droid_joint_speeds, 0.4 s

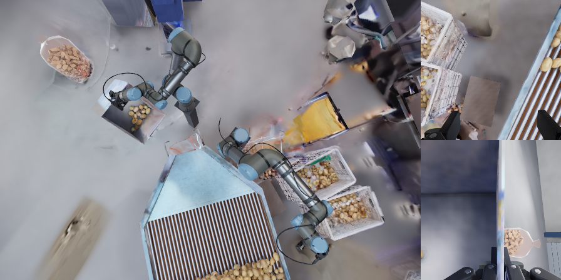R joints -97 -64 -130 -45 50 -28, 351 -619 343, 35 -69 -63, 2 -67 74, 6. L joints -17 -119 -51 -86 92 -6, 346 958 383, 7 27 -96, 98 -20 1, 88. Camera 363 248 1761, -13 -9 -99, -59 81 0

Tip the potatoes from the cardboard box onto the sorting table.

[0.39, 0.01, 0.40, -0.51, -0.08, 0.16, 1.00, 0.00, 0.00, 0.00, 0.00, 0.00, 0.00, 0.00]
